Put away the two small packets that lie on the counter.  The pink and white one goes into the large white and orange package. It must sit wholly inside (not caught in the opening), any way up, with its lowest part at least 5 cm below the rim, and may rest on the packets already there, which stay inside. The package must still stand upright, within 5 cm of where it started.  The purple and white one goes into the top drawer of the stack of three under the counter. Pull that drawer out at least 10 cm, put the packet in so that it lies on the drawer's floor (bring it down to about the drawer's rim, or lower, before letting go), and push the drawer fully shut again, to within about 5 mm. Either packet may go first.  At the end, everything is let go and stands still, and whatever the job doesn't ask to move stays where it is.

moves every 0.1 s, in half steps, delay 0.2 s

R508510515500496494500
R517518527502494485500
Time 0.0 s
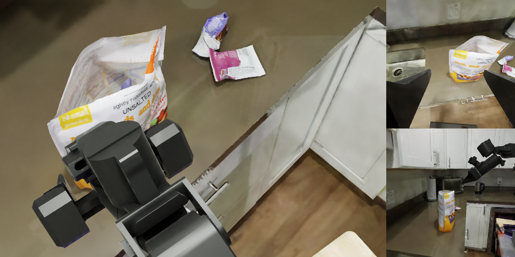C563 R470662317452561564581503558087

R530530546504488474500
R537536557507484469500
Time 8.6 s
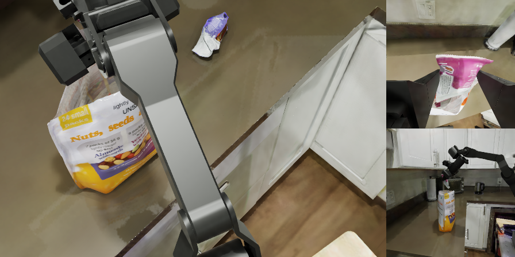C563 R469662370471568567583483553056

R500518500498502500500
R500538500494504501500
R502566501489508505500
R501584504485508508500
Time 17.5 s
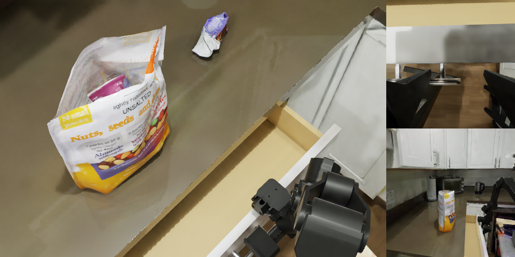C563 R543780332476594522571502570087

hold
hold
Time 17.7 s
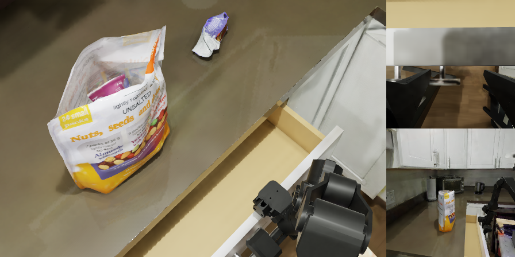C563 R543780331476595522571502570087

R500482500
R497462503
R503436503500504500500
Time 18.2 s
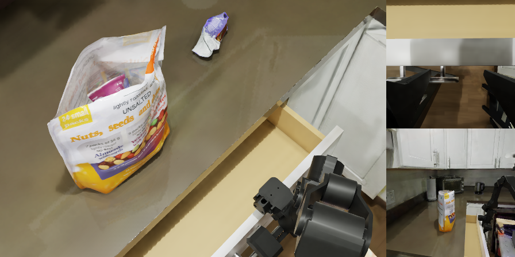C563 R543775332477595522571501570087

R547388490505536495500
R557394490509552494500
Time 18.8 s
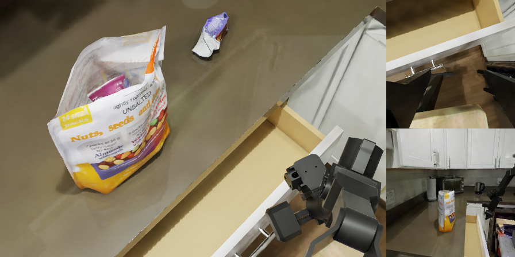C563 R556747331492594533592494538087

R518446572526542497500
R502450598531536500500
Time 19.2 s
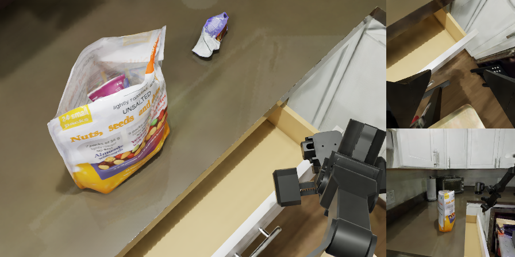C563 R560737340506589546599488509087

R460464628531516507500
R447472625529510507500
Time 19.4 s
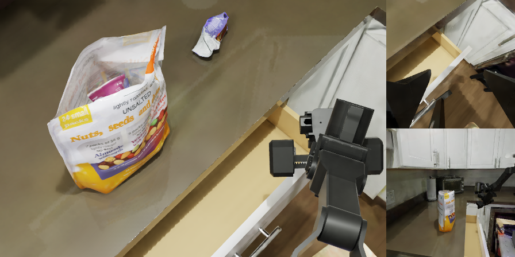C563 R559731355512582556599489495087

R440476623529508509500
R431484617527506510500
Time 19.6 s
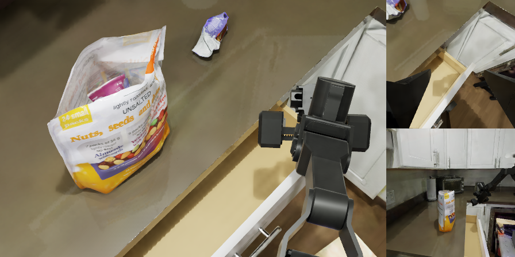C563 R554728368513576564599492489087

R426486614526506512500
R417492610524504513500
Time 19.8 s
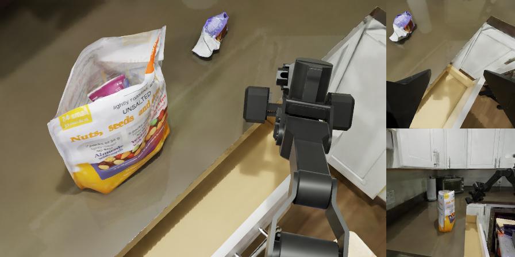C563 R548727380513570571599496486087

R414494607526504512500
R411502597524502513500
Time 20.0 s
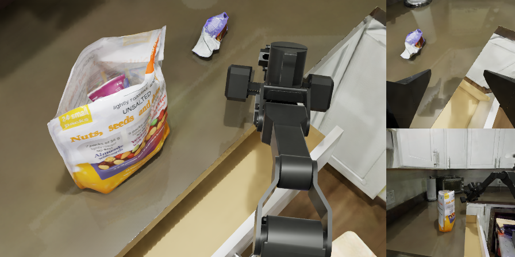C563 R540726391511564576599501484087

R412502591522502513500
R421504572519502512500
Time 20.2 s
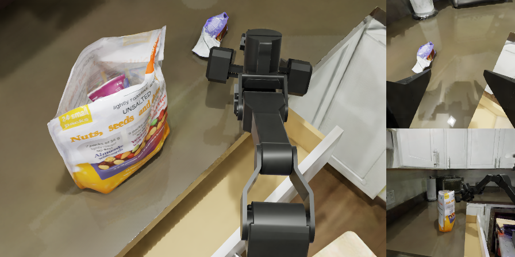C563 R533726399510559580598505483087

R436506558518502512500
R453508541511502510500
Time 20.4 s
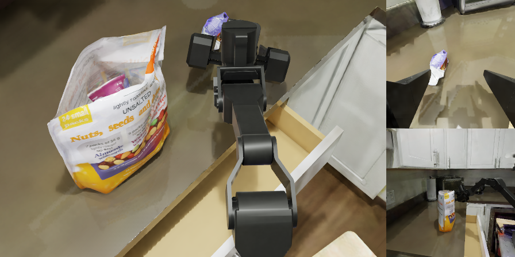C563 R522727410508552585598512483087

R466504529508500506500
R483502513
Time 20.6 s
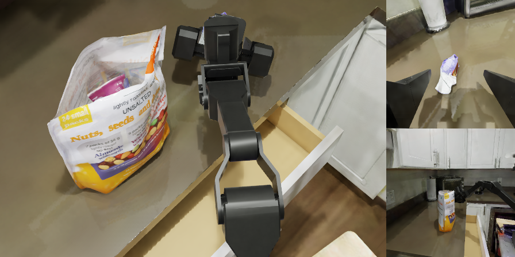C563 R517727414507548587597516483087

R495500505
hold
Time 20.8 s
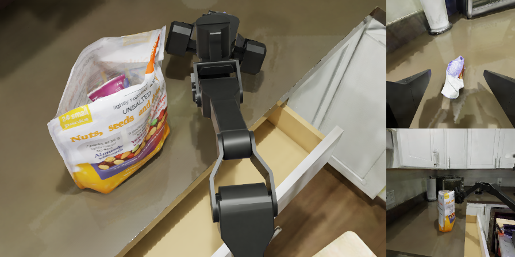C563 R514728417506546588597519483087

hold
hold
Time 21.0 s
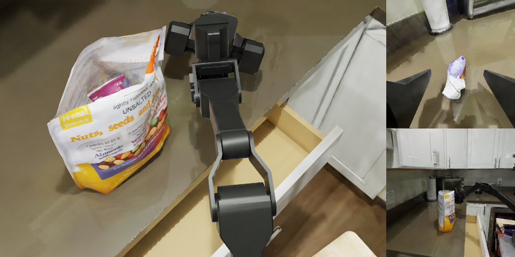C563 R513728418506546589597519484087

hold
R498516507
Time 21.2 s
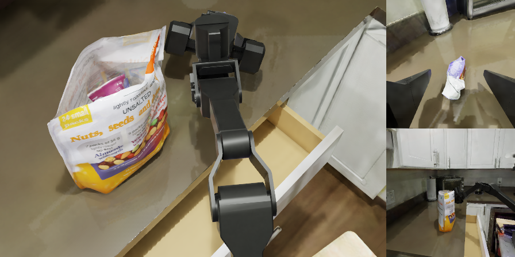C563 R513728418506546589597519483087

R496532516
R494552526500502500500
R494562534
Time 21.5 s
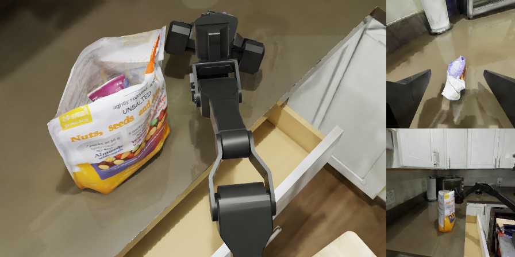C563 R513730419506546589597519483087

R500554533
R503542526
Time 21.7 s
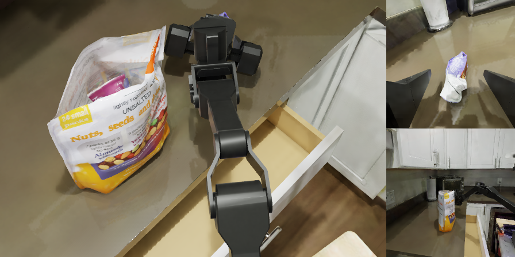C563 R513736422507546589597519483087

R501524520
R502518516
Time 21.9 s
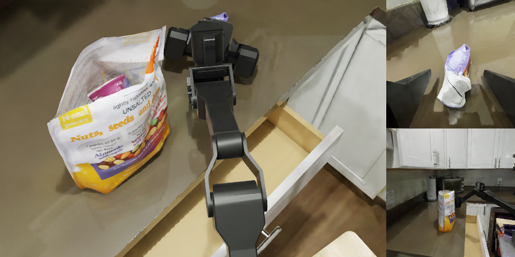C563 R512742424507546589597519483087

R500508508502500500495
R500504502500500500495
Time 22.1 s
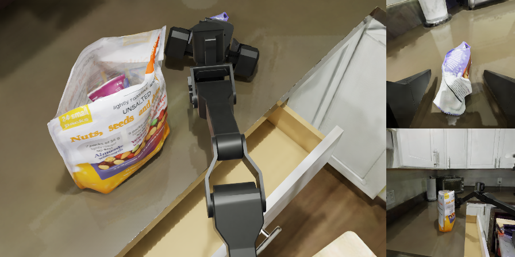C563 R513744426507546589597519482087

R500500500500500500490
R500500500500500500495
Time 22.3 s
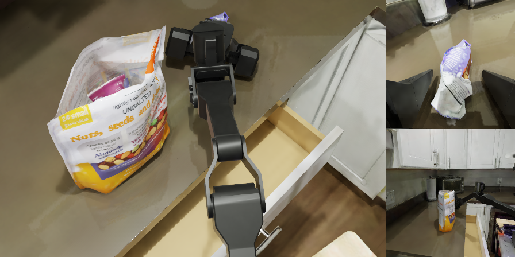C563 R513745427507546589597519482081

R500500500500500500490
R500498500500500500490
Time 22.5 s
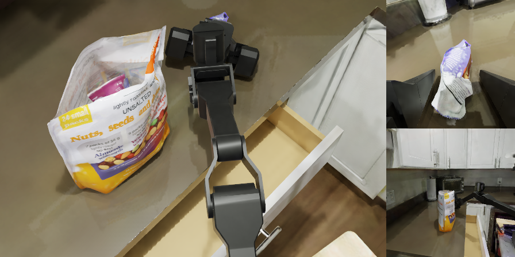C563 R513745427507546589597519482073

R500500500500500500490
R500502500500500500490
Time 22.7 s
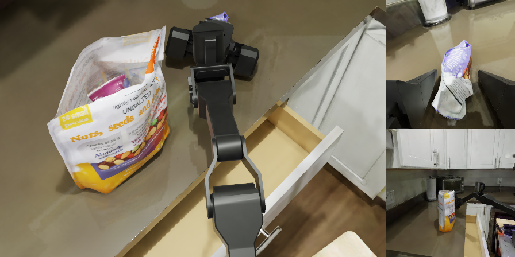C563 R513745427507545589597519482062

R500500500500500500490
R500498500500500500490
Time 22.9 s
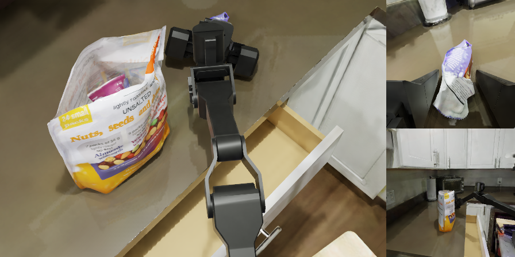C563 R513745427507545589597519482054

R500500500500500500495
R500502500500500500490
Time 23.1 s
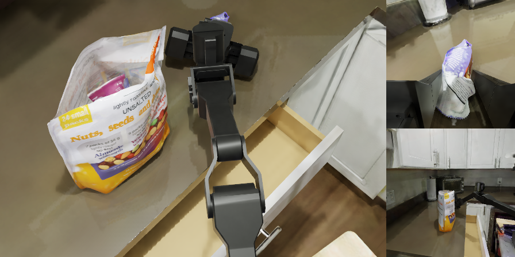C563 R513745427507545589597519482046

R500500500500500500490
R500500500500500500495
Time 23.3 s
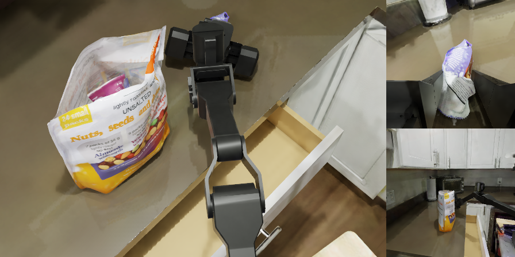C563 R513745427507545589597519482043

R500500500500500500490
R500500500500500500495
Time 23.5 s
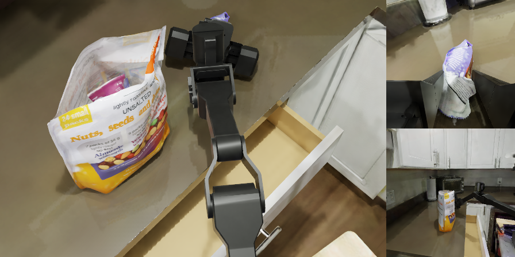C563 R513745427507545589597519482042

R502500500500500500495
R499492494500500500495
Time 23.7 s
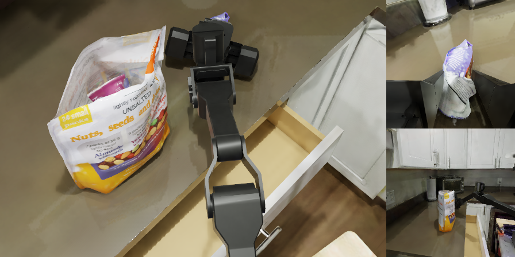C563 R513745427507545589597519482041

R501482487500500500505
R501470479
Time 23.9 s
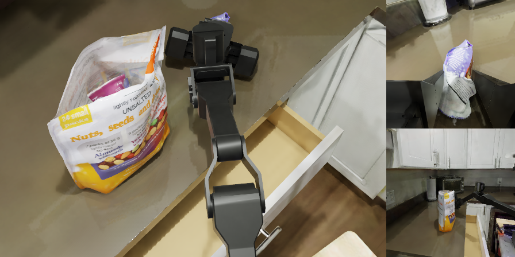C563 R513745427507546589597519482041

R502458475
R500462477
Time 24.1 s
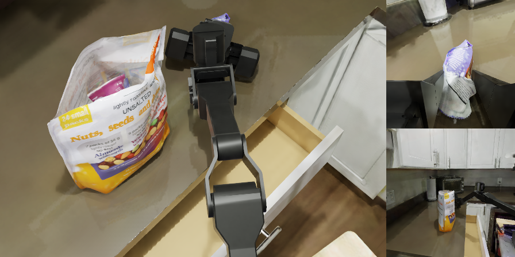C563 R513743425507546589597519482041

R499470482
R499484490
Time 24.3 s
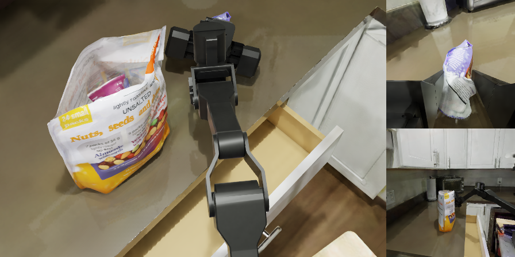C563 R513739423507546589597519482041

R501492496
hold
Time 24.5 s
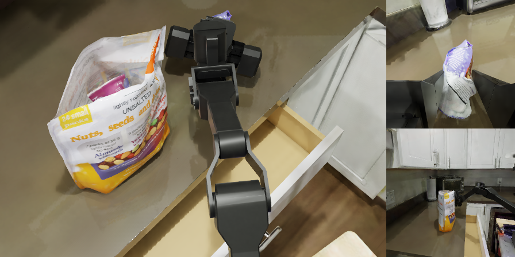C563 R513736421507546589597519482041

hold
R499496502
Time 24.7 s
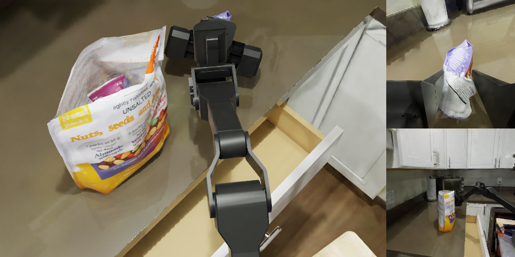C563 R513736421507546589597519482041

hold
hold
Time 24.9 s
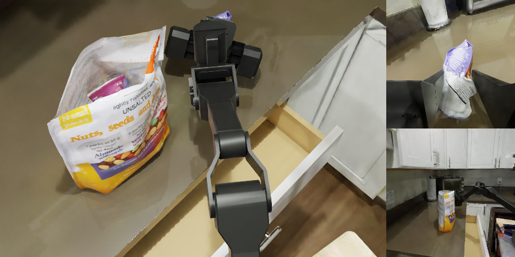C563 R513736421507546589597519482041

hold
hold
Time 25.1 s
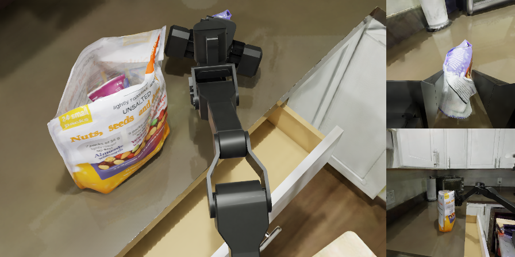C563 R513736421507545589597519482041

R512492491496496499500
R526482479494494500505
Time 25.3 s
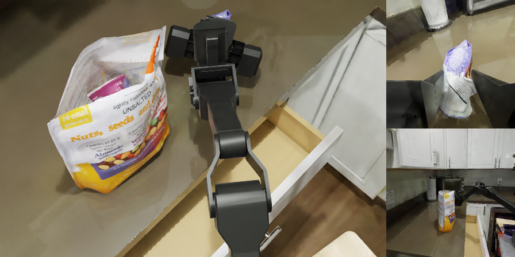C563 R513736421507545589597519482040

R546484453483490498500
R552488435476484496500
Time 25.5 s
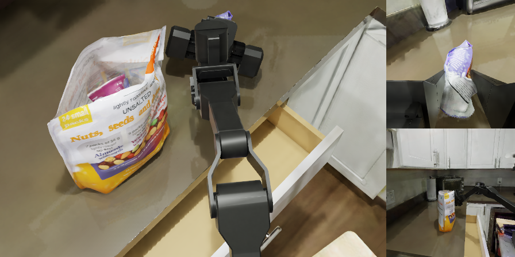C563 R513736420507546588597519483038

R561504408467480494500
R565512391466480494500
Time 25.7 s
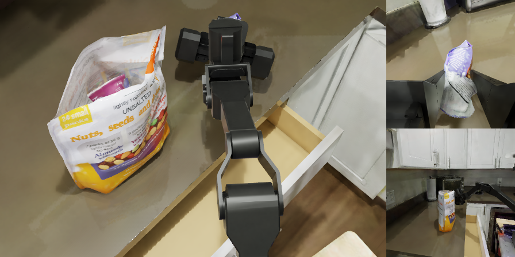C563 R518733417504550587597518485038

R566518380466484494500
R559522376468486496500
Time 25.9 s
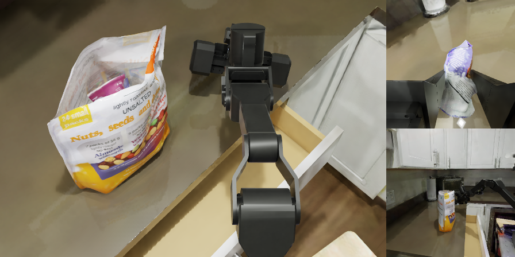C563 R525733405498562579599514491038

R552524371468486496500
R544526367466486496500
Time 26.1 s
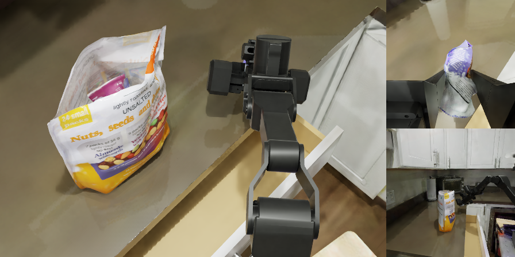C563 R531734396496568573599513494038

R530532368464484495500
R517532374464484495500
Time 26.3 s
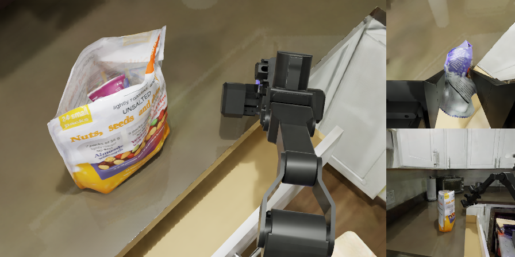C563 R538737380493578562599510498038

R494532394464480495500
R480528412464478497500
